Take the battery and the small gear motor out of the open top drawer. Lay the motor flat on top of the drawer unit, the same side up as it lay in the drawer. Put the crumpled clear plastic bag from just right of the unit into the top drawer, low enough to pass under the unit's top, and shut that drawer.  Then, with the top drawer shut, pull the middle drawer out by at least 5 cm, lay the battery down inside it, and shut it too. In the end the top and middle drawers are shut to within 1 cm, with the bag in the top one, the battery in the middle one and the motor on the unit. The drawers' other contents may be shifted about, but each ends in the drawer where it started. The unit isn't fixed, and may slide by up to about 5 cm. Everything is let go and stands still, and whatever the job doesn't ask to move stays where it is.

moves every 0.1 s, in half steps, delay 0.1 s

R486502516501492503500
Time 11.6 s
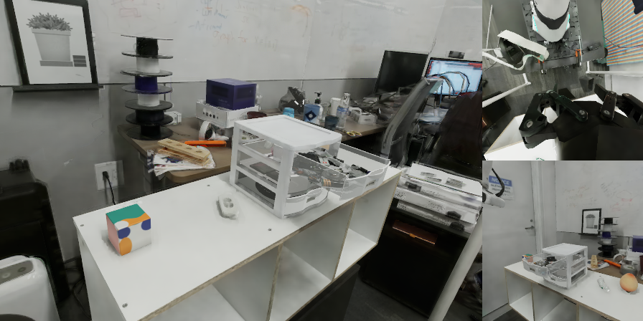C524 R598537322498596471413484453088e665437247

R472504531501484503500
R449504558502470505488
R431506578501460507488
R420508593501454507491
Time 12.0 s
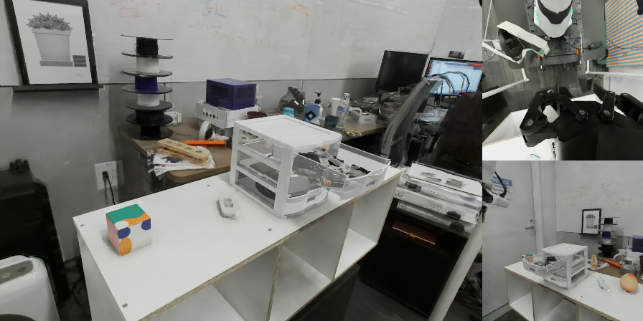C524 R595538326498596472418483446081e662435252

R415512602499450506500
R415514606499450506490
R415514608501450507490
R414512610501450507493
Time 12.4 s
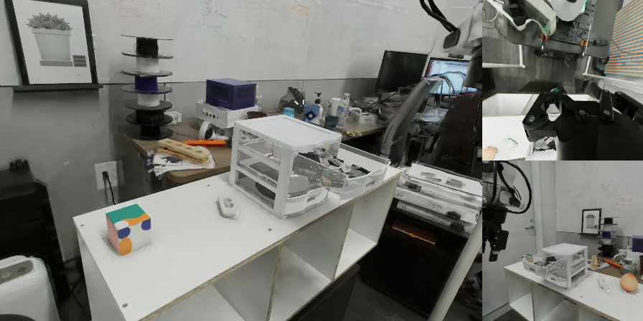C524 R583539338500596473434480427069e652430266

R413510607501448507500
R413512607501450507489
R414512605503450508489
R419520603503452508492
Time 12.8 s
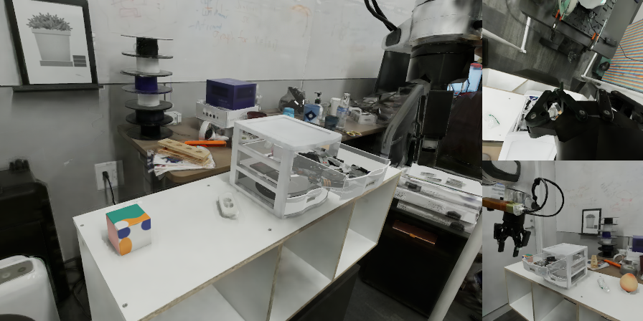C524 R572540351503597475455479413059e639430280

R423524599503454508500
R433528588501460507500
R440530578502466505500
R451524563502476505500
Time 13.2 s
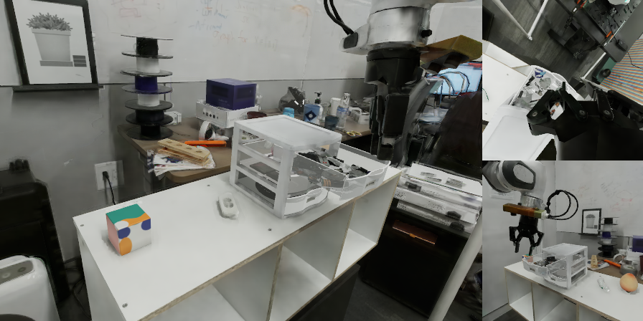C524 R562544363506597477476479405055e628433291

R459518550500486504500
R471508533500492504500
R481500522
R487496514
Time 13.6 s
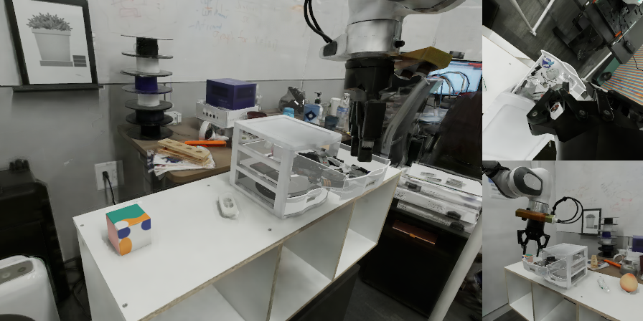C524 R558548369507597478483480404055e622435296

R489492510
R490494507
R493496506
R497498503
